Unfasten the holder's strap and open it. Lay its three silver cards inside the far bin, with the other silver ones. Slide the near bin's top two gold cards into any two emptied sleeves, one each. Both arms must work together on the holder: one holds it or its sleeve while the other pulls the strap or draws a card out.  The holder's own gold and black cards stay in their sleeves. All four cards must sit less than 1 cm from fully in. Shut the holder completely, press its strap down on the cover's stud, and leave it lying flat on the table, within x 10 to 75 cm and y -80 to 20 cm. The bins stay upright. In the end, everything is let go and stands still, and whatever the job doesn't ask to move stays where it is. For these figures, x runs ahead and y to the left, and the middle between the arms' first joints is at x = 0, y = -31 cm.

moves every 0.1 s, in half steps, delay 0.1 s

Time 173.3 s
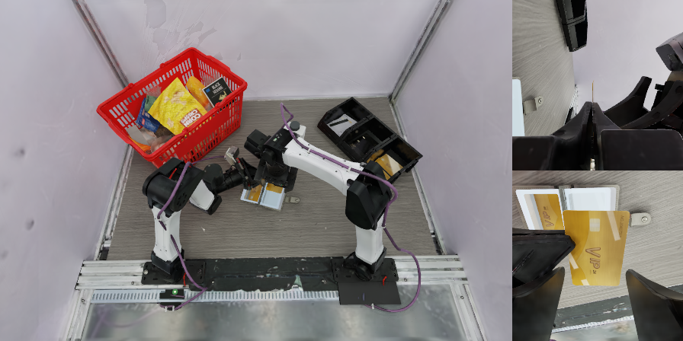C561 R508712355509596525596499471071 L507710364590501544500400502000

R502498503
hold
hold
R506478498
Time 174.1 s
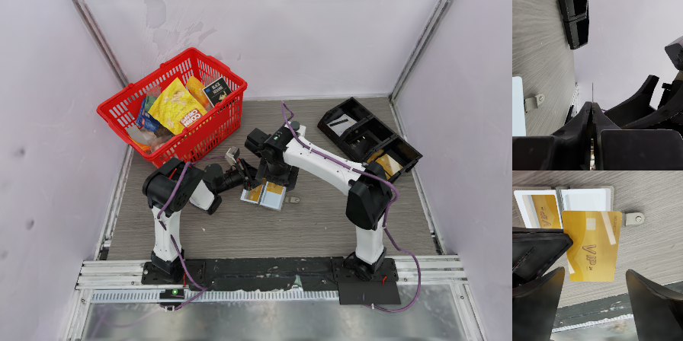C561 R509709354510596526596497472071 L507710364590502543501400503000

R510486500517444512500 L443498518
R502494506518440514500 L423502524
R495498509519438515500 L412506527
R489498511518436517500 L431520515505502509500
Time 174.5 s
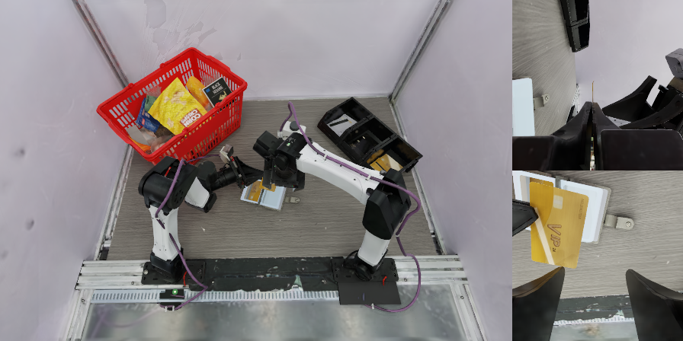C561 R514707351501594534600500498071 L497710369589502546501400503000

R487498513519436518500 L448534505510504520500
R487498515519436518500 L467558500512504531500
R487498515520436520500 L476572501511504540500
R483498518519434521500 L484572502510504535500
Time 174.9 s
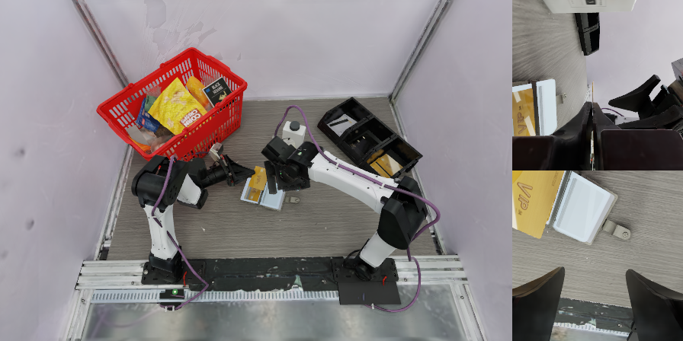C561 R516709350488592538597502526071 L491717370589510545512401498000

R481498517519434521500 L488568504509506531500
R475500520520432523500 L493558508506508521500
R472502519520432523500 L497554512503510513500
R469510522522432521490 L499542511499508506500
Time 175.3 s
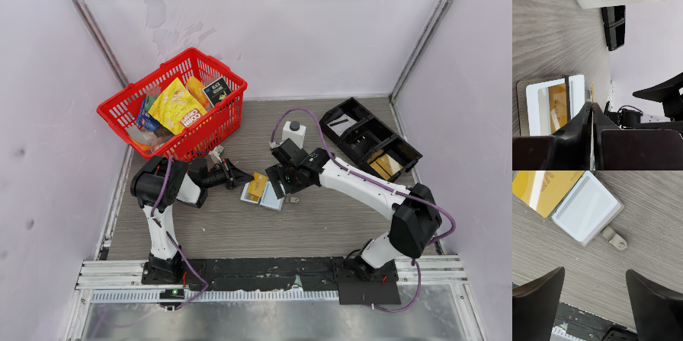C561 R517711349476590537587504548071 L491724369588518543523403494000

R464514525523432523490 L496532508497504502500
R458518530523432523485 L495514506
R452520532522430526492 L496504508
R447518536522430526487 L496504508
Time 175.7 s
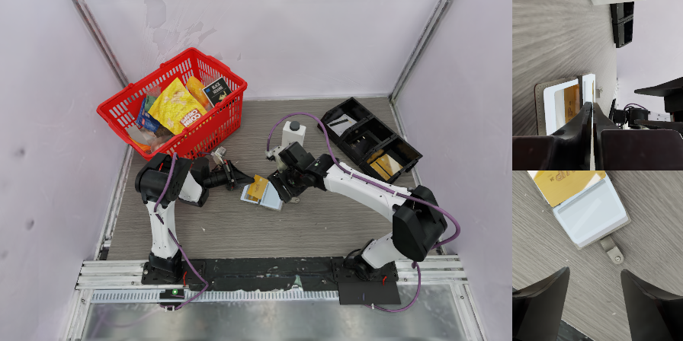C561 R517716350461586533568503573055 L491728370589521540525403494000

R446524534522430526492 L495504509
R449532532523432523487 L496504508
R454534525520436523492 L498502507
R459524522516446521495
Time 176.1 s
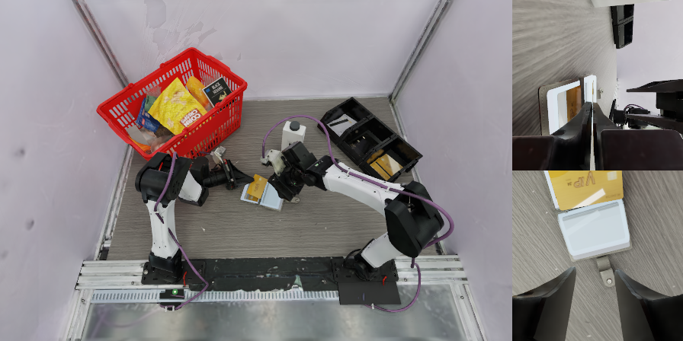C561 R515722353449582526546501589040 L490728371589521541525403495000

R462516519513460520500
R465512517511474517500
R471514512508482517500
R475516510504486515500
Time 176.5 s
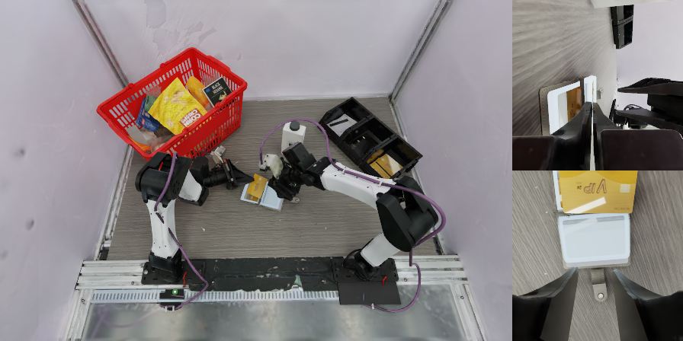C561 R513724354444579522534498594040 L490728371589520541525403494000

R476518508503488513500
R477518510503490513500
R477514510503492513500
R479508509503492513500
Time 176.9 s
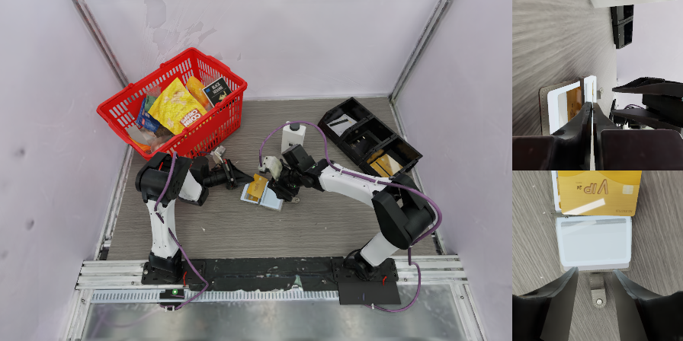C561 R513727354443579522533498594040 L490728371589520541525403494000

R479502509503492513500
R478500507503492513500
R481500505501492512500
R481500505500492513500
